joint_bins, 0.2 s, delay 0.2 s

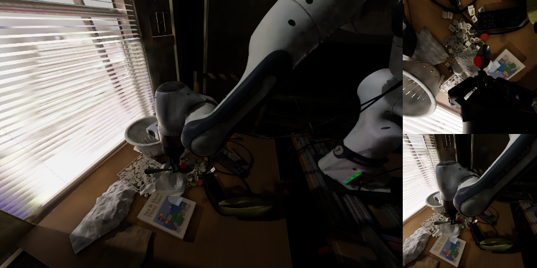R joints 22 40 -6 -100 3 145 -16, 663 192 136, 10 1 -100, -52 85 -4, 9. Camera 476 481 596, 20 -74 -64, -97 -26 1

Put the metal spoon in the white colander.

120 128 127 138 129 130 121 0
